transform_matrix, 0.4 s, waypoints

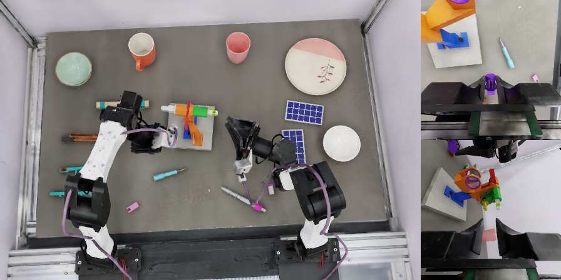R 377 -84 149, 41 91 6, 22 -16 96, 29. L 333 151 87, -16 -52 -84, -98 21 6, 25. Camera -14 -11 1441, 26 -1 -97, -5 -100 0
right matrix: -0.885 0.223 0.408 0.377 0.380 -0.159 0.911 -0.084 0.268 0.962 0.055 0.149; gripper: 0.029
left matrix: -0.142 -0.977 -0.160 0.333 -0.826 0.206 -0.524 0.151 0.545 0.058 -0.836 0.087; gripper: 0.025

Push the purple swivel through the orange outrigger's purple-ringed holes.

right matrix: -0.807 0.404 0.430 0.378 0.336 -0.283 0.898 -0.088 0.485 0.870 0.093 0.167
left matrix: 0.070 -0.997 0.042 0.354 -0.684 -0.078 -0.725 0.138 0.726 0.022 -0.687 0.145; gripper: 0.000
